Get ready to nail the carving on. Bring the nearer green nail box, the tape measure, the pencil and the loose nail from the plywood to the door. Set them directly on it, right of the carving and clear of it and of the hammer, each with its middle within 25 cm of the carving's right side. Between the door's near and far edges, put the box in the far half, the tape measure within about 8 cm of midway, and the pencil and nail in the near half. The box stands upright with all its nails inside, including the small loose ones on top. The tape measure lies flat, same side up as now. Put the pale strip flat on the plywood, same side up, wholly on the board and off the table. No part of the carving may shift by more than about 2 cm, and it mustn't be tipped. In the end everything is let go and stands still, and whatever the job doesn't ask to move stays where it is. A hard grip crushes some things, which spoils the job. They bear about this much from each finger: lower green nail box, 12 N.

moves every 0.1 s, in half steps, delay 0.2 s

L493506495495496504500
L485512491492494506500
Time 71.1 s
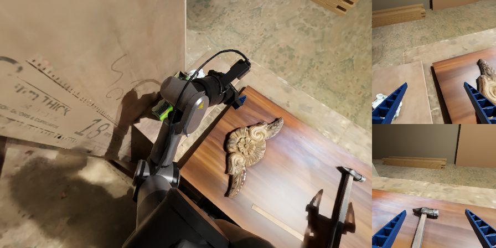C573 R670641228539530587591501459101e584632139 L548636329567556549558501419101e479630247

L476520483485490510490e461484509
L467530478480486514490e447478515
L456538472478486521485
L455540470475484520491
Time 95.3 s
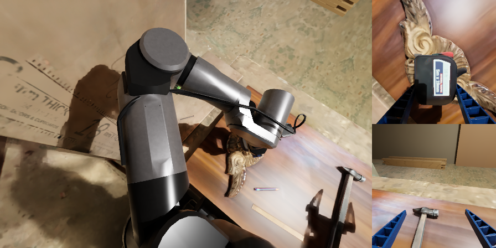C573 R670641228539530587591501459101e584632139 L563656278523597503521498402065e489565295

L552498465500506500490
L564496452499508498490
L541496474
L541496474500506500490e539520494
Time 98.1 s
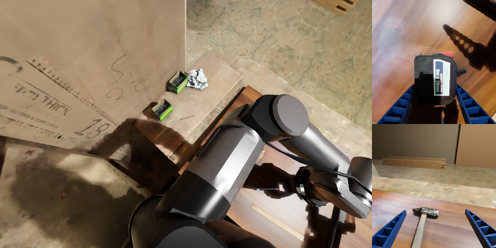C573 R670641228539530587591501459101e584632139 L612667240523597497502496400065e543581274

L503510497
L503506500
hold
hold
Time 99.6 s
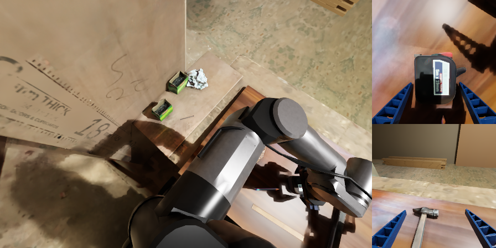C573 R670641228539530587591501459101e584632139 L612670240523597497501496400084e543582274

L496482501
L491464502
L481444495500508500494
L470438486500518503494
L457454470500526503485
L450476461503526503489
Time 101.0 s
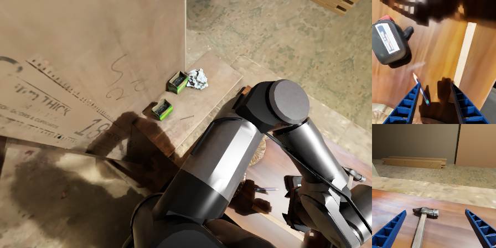C573 R670641228539530587591501459101e584632139 L588659222514599490464496407050e540575279

L473510480500514503492
L478512482501512502492
L480510485501510502495
L483508488498508501500
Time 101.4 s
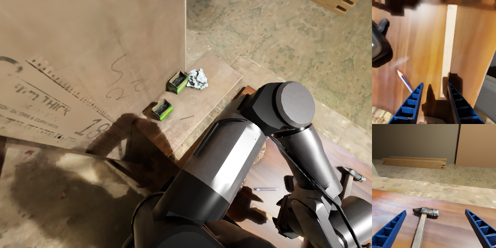C573 R670641228539530587591501459101e584632139 L581661218511599489454495411041e541574278

L485508491
L488506492500504500500e506490495
L491506495501504502500e509486495
L491504495501506502500
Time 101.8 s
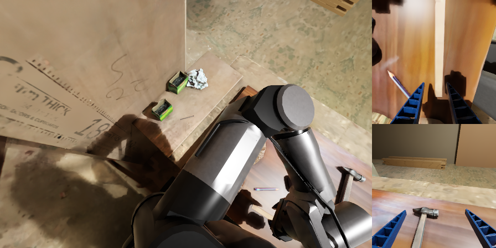C573 R670641228539530587591501459101e584632139 L578662215510599488450495414038e541575277

L491504495
L492504494500504500500
L496502495
hold
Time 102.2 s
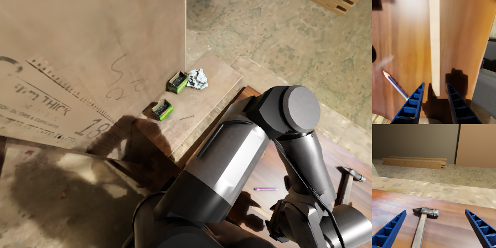C573 R670641228539530587591501459101e584632139 L576663214509599488448495415038e542573277

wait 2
L499506498
L500510497
L502512499
L503508500
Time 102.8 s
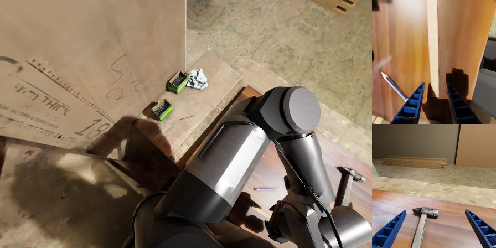C573 R670641228539530587591501459101e584632139 L576664214509599488447495415038e543574276

L503510500
L502512499
L500512500
L500508500
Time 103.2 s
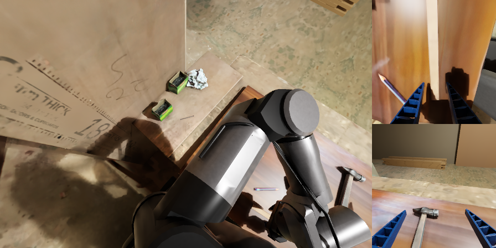C573 R670641228539530587591501459101e584632139 L576666213509599488447495415038e543575276

L503510500
L503512500
L501512502
L500510500
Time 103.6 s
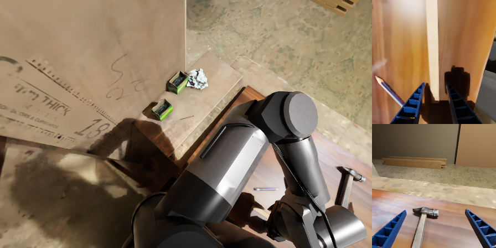C573 R670641228539530587591501459101e584632139 L576668213509599488447495415038e543576275

L500508500
L500508500
L501508502
L501508502
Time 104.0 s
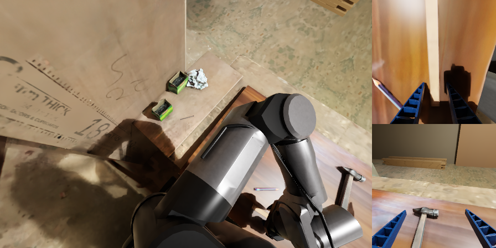C573 R670641228539530587591501459101e584632139 L576670213509599488447495415038e543577275

L501508502
L500508500
L500508500
L500500500
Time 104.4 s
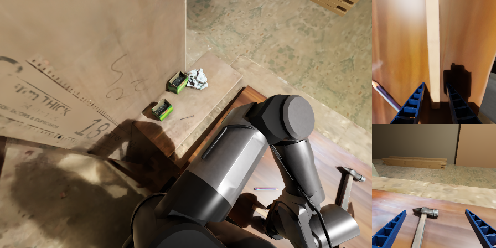C573 R670641228539530587591501459101e584632139 L576671213509599488447495415038e543578275

hold
L500498500
hold
L500500500500500500462
L500500500500500500462
L500500500500500500476
L500500500500500500483
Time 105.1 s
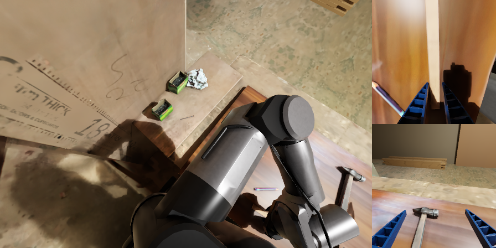C573 R670641228539530587591501459101e584632139 L576671213509599488447495415021e543578275

L500500500500500500483
L500500500500500500483
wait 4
L500480503
L500462503
L497446518502486499490
L490440532502474499490
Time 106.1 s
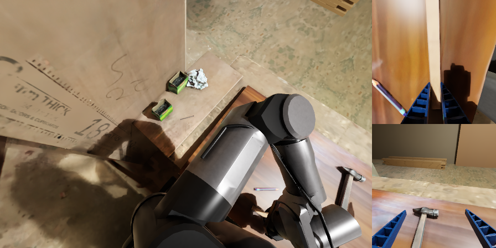C573 R670641228539530587591501459101e584632139 L576669213508599488447494415017e543577276

L482458551502474499490
L478478562502476499490
L472488567501476502490
L472492567500478500490
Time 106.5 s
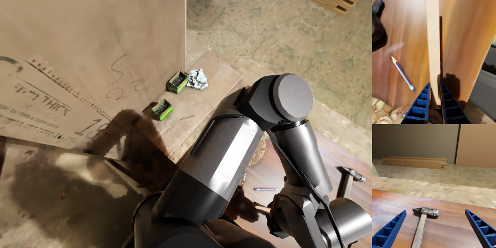C573 R670641228539530587591501459101e584632139 L573659220511599490461495408017e537571281

L471496568500478500490
L471500568502478499490
L480502545500484500490
L480502545501484502490
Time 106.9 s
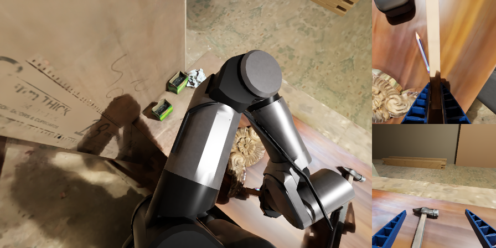C573 R670641228539530587591501459101e584632139 L568658234512599493476496403017e524568289

L475500557501480502490
L469502569500476500490e424502521
L478502546500484500490e446508513
L478500546500484500490
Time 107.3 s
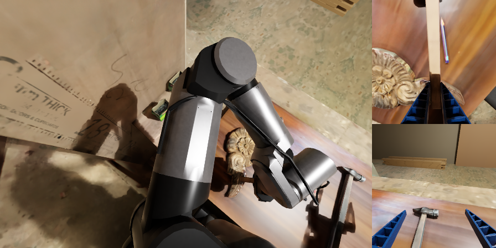C573 R670641228539530587591501459101e584632139 L563658245513599495489496401017e514566292

L476498556502480499490
L469500569501476502490
L480502545500484500490
L480502548500482500490
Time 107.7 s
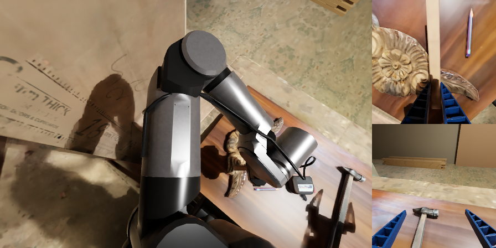C573 R670641228539530587591501459101e584632139 L559658256513599497502497400017e502565295

L475502557500478500490
L470500571503476500490e441500497
L478500546501484502490e459504497
L478502546500482500490
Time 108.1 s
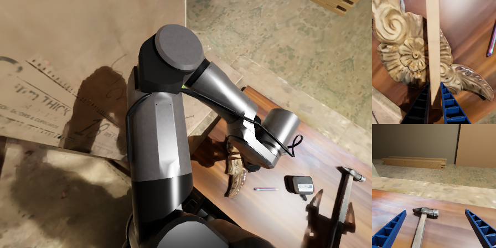C573 R670641228539530587591501459101e584632139 L554658267514599499516497401017e492563295

L476500559500478500490
L469500572503476500490
L483500548502484499490
L480500548500484500490
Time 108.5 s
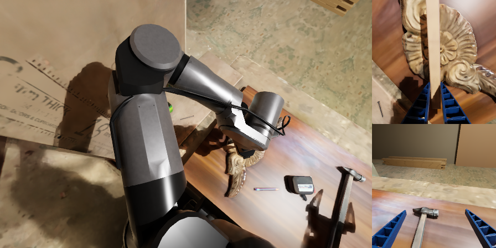C573 R670641228539530587591501459101e584632139 L549658278513599502529498404017e484563294

L476500559500480500490
L469500572503474500490
L478500546500482500490
L478500546500484500490
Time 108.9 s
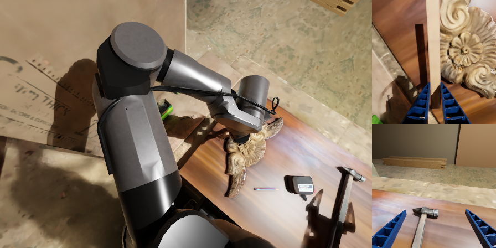C573 R670641228539530587591501459101e584632139 L545658289513599504542498409017e478561292

L476500559502480499490
L469500572503476500490
L480500548500484500490e486508496
L480500548500484500490e486510496
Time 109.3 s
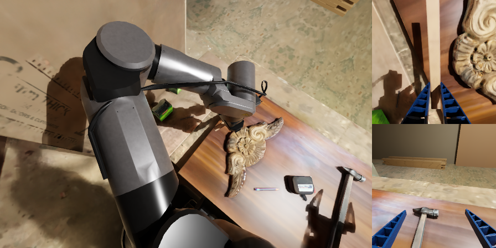C573 R670641228539530587591501459101e584632139 L540658300512599506554499416017e474560291

L475502557500478500490
L468500571503474500490
L478500546503484500490
L478504546500484500490
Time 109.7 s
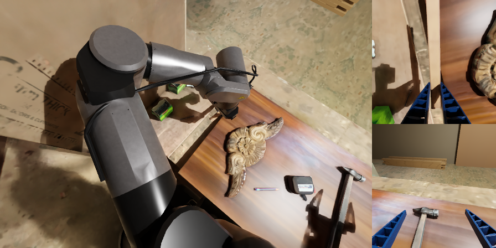C573 R670641228539530587591501459101e584632139 L535658311511599508565499424017e472561290

L476510559500480500490
L470514571503476500490
L483510540500486500490
L486530527
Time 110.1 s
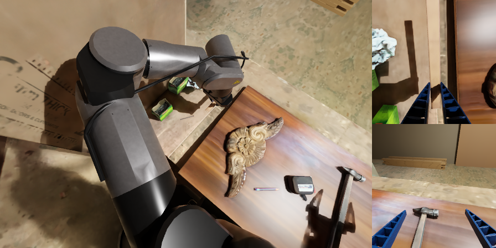C573 R670641228539530587591501459101e584632139 L531659323510599511575500433017e472562290

L488548526
L483554527
L488542520
L492536512
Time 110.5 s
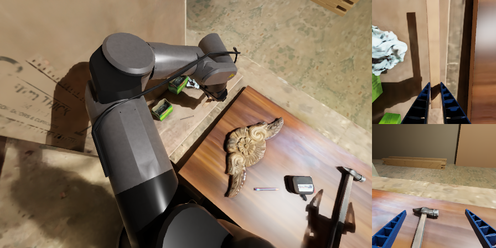C573 R670641228539530587591501459101e584632139 L528666329510599511577500436017e473565291

L495532507
L497528503
L497522503e499522498
L497518503e499520498
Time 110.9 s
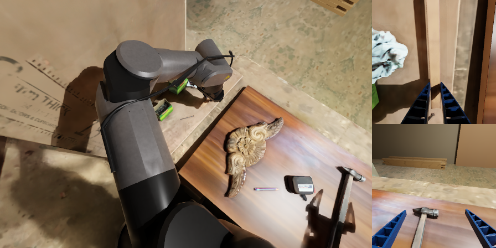C573 R670641228539530587591501459101e584632139 L527673332510599511577499437017e475570292

L497514503
L497512503
L500512503
L498514501
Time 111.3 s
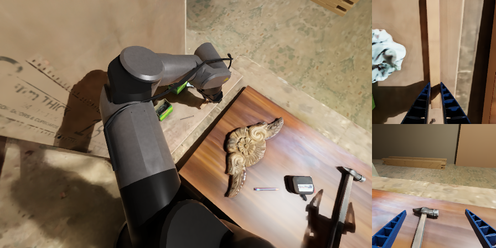C573 R670641228539530587591501459101e584632139 L526676332509599511577500437017e476573292

L497512503
L497508503
hold
hold
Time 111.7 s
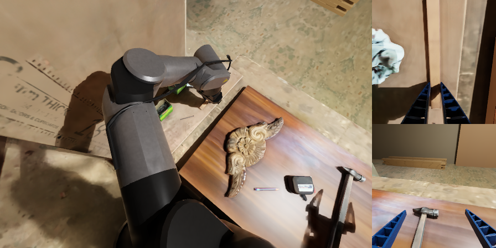C573 R670641228539530587591501459101e584632139 L526678332509599511577500437017e476574292

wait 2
L497504500
L500506500
L500506500500500500520
L500502500500500500520
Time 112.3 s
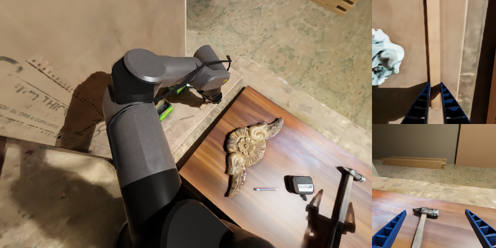C573 R670641228539530587591501459101e584632139 L526679332509599511577500437017e477574292

L498500501500500500516
hold
hold
hold
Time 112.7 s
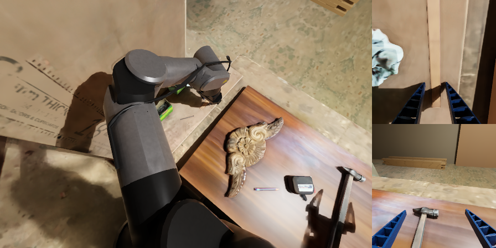C573 R670641228539530587591501459101e584632139 L526679332509599511577500436036e477574292

hold
L496484495
L494468492
L488460489500514503500
L486462486498526504500
L478474479497532505495
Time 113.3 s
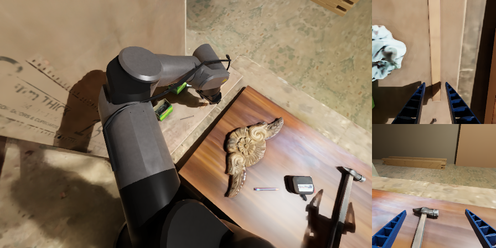C573 R670641228539530587591501459101e584632139 L525676331509599510576500435036e475572291

L474482475495534507495
L461492462495534507493
L450496455495532507500
L463500468497520505500
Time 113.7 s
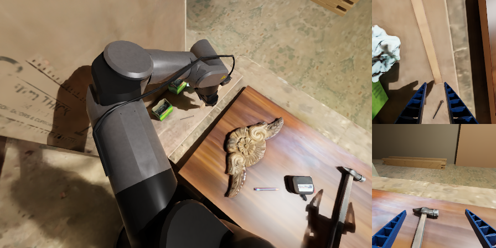C573 R670641228539530587591501459101e584632139 L520671326507600506558501419031e471568290

L471502474498516504500
L470504473498520504500
L466506471498518504500
L474504478498514504500
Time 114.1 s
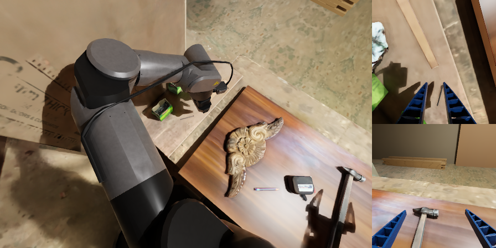C573 R670641228539530587591501459101e584632139 L513671319504600503544500410028e466565288

L483502486500508503500
L487500490500508503494
L488500489498508501494
L488502489498508501500
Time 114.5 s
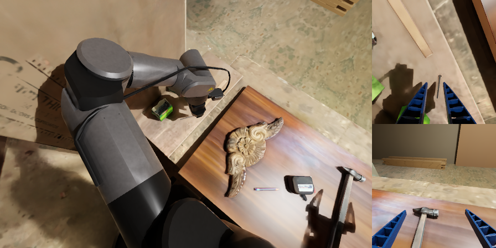C573 R670641228539530587591501459101e584632139 L509672315502600501536501407027e464563287

L488502489498508501500
L488502492500508503500
L489500493500506503500
L490500490498506501500
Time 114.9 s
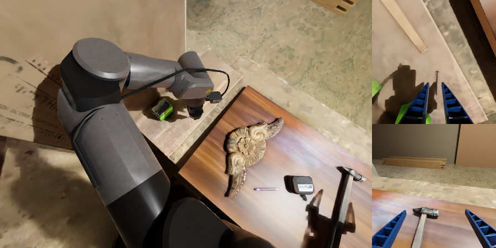C573 R670641228539530587591501459101e584632139 L507672313501600500530500405022e463563286

L492500494
L495500497
hold
hold
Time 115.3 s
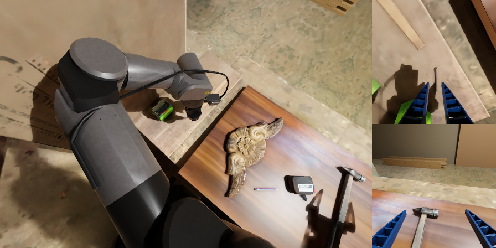C573 R670641228539530587591501459101e584632139 L505672312500600500527500404022e462562286

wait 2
L500506500
L500510500
L500512500
L500510500
L500510500
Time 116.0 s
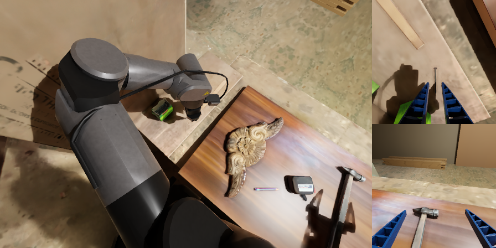C573 R670641228539530587591501459101e584632139 L505673312500600500527500404022e462563286

L500512500
L498512501
L498510501
L501510502
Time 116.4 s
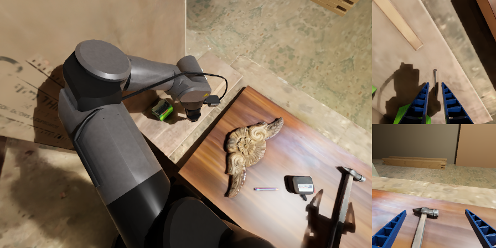C573 R670641228539530587591501459101e584632139 L505675312500600500527500404022e462564286

L501512502
L500512500
L500508500
L500508500
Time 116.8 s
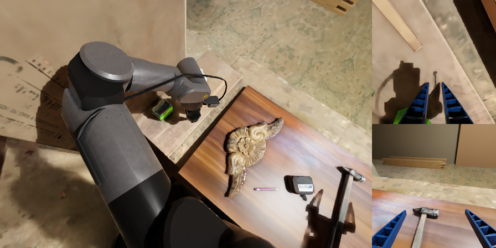C573 R670641228539530587591501459101e584632139 L505677312500600500527500404022e463565287

L501508502
L500508500
L501508502
L498508501
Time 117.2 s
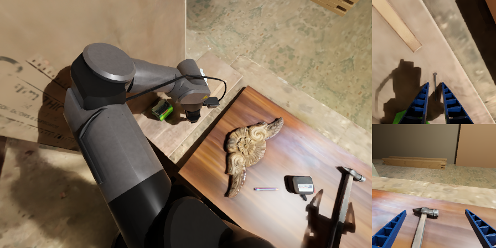C573 R670641228539530587591501459101e584632139 L505678312500600500527500404022e463566287

L500508500
L500508500
L501508502
L500500500
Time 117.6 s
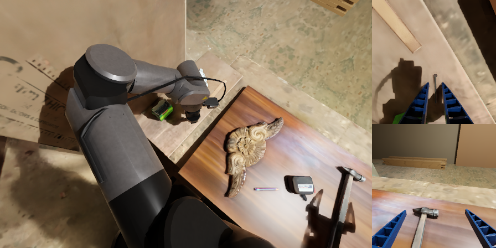C573 R670641228539530587591501459101e584632139 L505680312500600500527500404022e464567287

hold
L500496500
hold
L500498500500500500479
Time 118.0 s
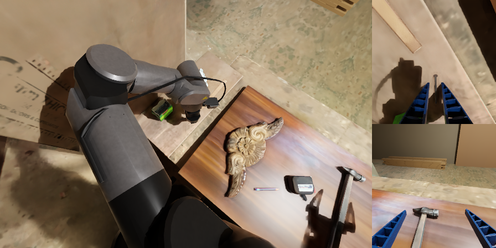C573 R670641228539530587591501459101e584632139 L505680312500600500527500404021e464567287

L500498500500500500479
L500498500500500500490
hold
hold
